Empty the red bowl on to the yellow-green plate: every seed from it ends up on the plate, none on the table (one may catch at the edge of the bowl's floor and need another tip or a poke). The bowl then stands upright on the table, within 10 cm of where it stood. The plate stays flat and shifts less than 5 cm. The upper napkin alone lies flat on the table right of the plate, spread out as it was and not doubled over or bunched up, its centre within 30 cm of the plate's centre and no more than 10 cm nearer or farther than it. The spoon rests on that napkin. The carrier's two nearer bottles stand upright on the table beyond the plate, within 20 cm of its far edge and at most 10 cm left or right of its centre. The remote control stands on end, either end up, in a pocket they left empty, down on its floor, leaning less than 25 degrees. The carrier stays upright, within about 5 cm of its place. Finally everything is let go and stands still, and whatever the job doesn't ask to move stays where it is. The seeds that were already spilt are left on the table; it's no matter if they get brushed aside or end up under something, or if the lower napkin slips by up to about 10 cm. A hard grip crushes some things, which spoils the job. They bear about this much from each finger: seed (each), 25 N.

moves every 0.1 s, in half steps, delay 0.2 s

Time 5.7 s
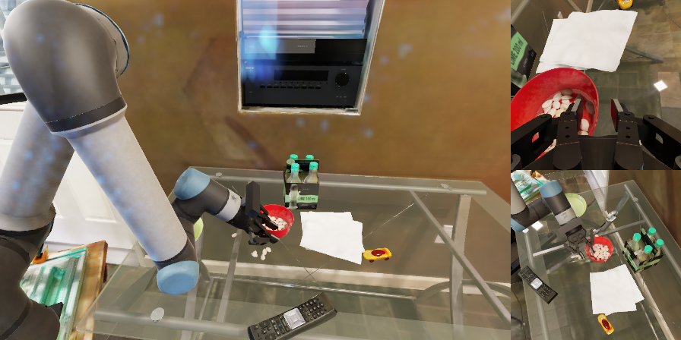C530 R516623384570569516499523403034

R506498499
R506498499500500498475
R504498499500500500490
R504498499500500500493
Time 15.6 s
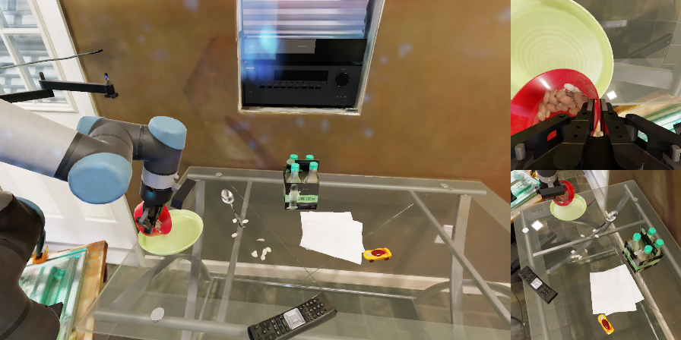C530 R431610376459591499488493401007

R513492501491502555493
R516490501493502553493
R519490502493500551493
R521490502493500551493
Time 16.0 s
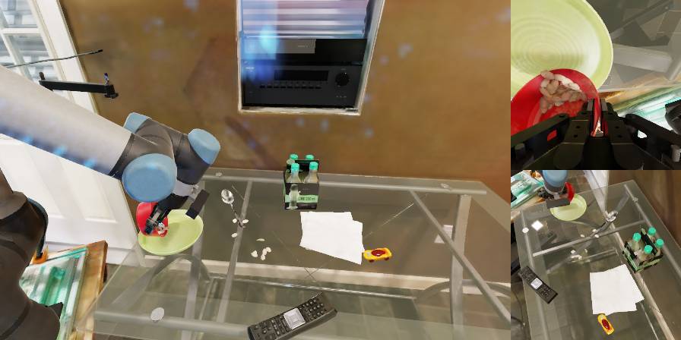C530 R431610376440580496490487401007

R521490502492500549493
R517492502494500538493
R516492501495500536493
R515494501495500534493
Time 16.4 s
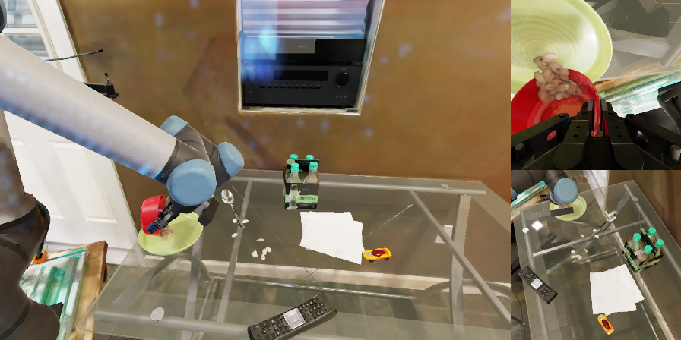C530 R433609376423563493493482402007

R515494501497500531493
R515496501496500529493
R515496501496500529493
R513496501496502528493
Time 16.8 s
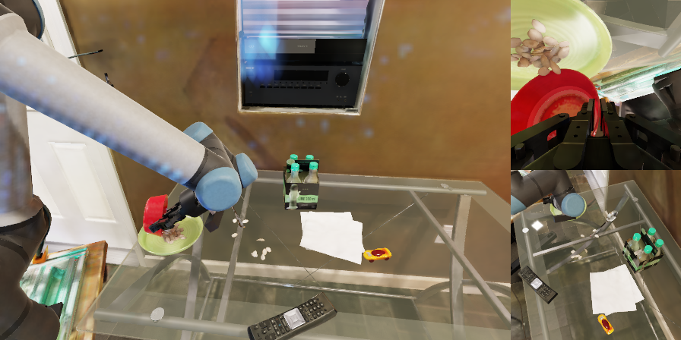C530 R434609377416554492496479402007

R513496501497502525493
R511496502497502523493
R511498502496500521493
R511498502496500521493
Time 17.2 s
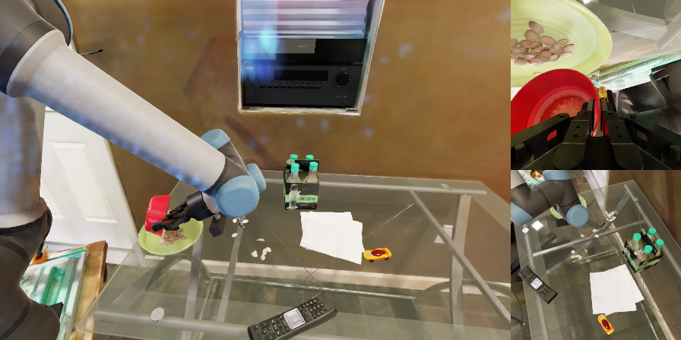C530 R435608377410543492498477403007

R510498500496500521493
R510498500498500519493
R510498500498500519493
R510498500498500521493
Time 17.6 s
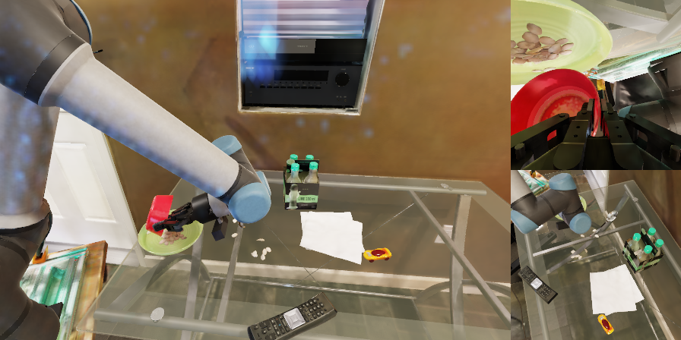C530 R436608377406534491500476403007

R510498500496500521493
R511498502496500521493
R510498500496500519493
R508498500497500515493
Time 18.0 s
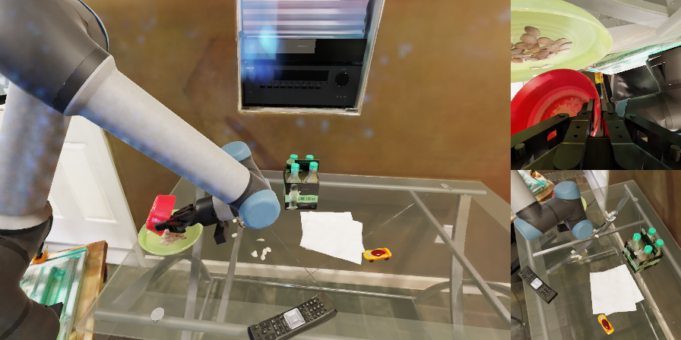C530 R437608377404527491502475403007

R508498500498500509493
R506498499
R504498499
R504500499
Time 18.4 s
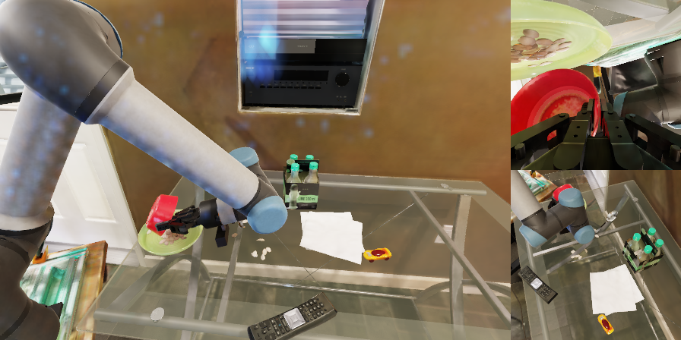C530 R438608377403520490504474404007

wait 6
R506496501502500483493
R512492499505500468493
R518488500508500453493
R523484501510500443493
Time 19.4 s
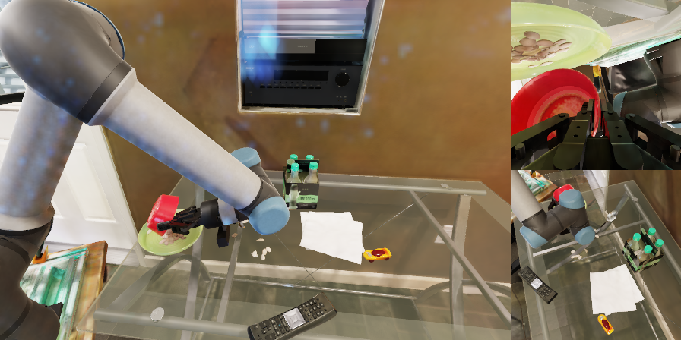C530 R439608377403521490504474404007

R527484500511500436493
R531486501510500432493
R537488502510500432493
R541490501510500432493
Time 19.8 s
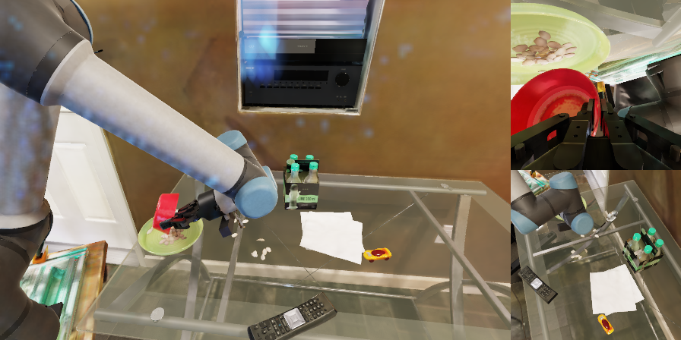C530 R441607377410542491499477403007

R546494502510500434493
R548496504510500434493
R540498504509500447493
R542498503507500449493
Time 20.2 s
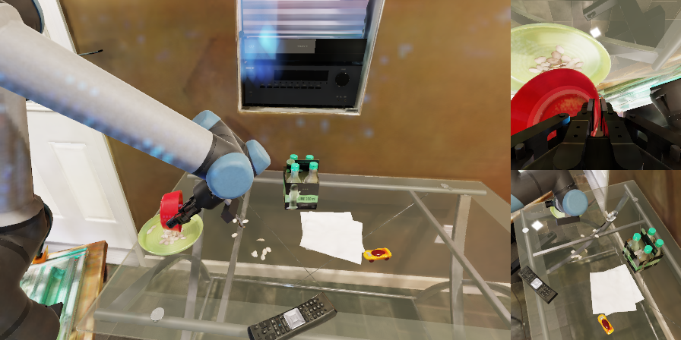C530 R446606377425566494493483402007

R542500503508500451493
R538500504507500456493
R542502503507500456493
R542502505507500456493
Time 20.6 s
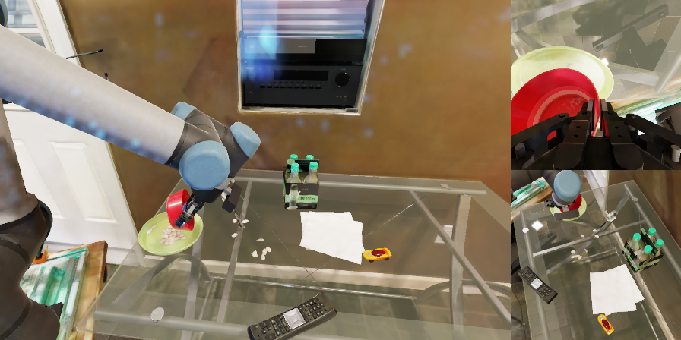C530 R452606378441581496489488401007

R542502505507500456493
R544504505507500456493
R546504506507500456493
R548504506507500456493
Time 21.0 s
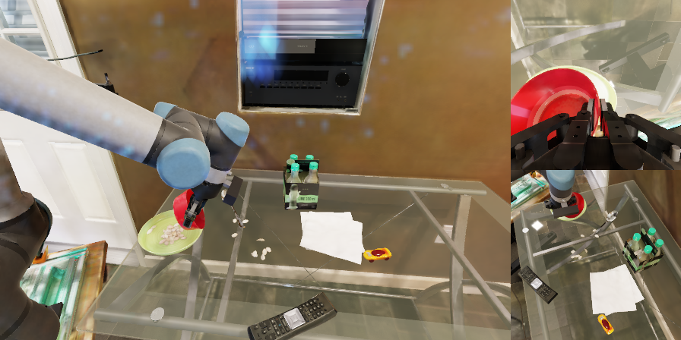C530 R457606378457590499487493401007

R536502505505500466493
R536502505505498468493
R538504504505498468493
R542504505505498466493
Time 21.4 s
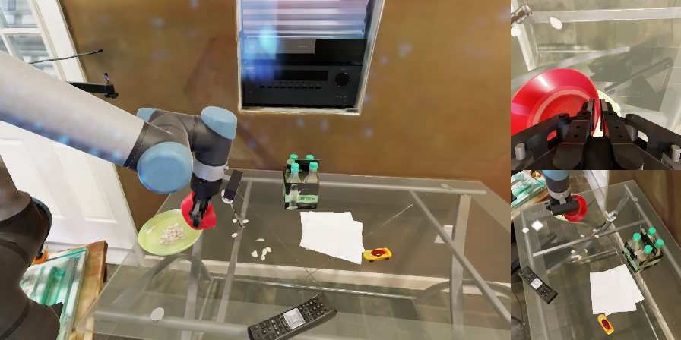C530 R463607378473596501486498401007

R536504505504500471493
R538504506503500469493
R540504506504500471493
R542504507505500468493
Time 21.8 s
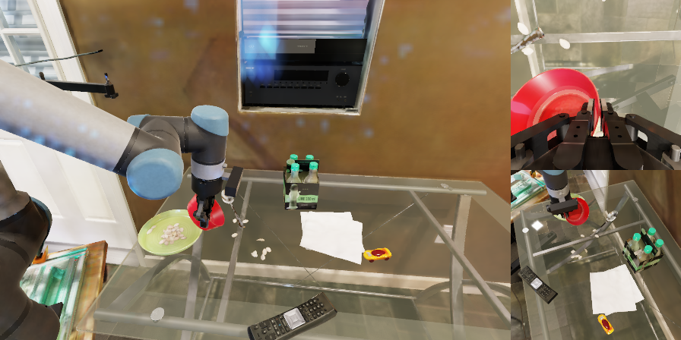C530 R469608379487599503486502401007

R540504506506498470493
R542504505504498471493
R542502505504498472493
R544504505504500472493
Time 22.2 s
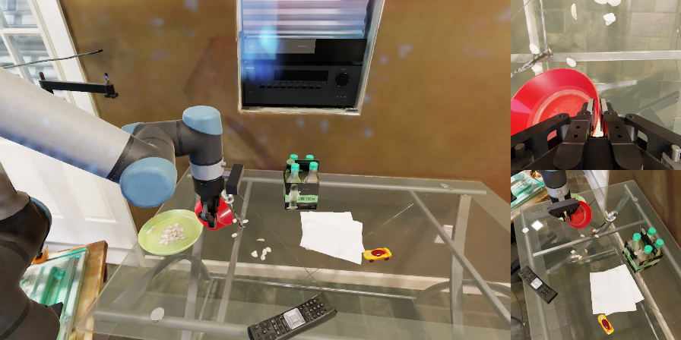C530 R473608379498600505487505401007

R544504507504500472493
R546506506504500472493
R546506506504500472493
R546508506504500472493
